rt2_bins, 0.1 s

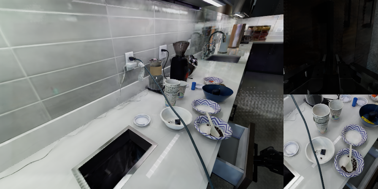R 417 -52 -116, 47 58 -67, -43 -51 -74, 17. Camera 94 433 426, 88 5 -48, 2 -100 -6

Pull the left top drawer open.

0 126 126 128 128 128 128 205
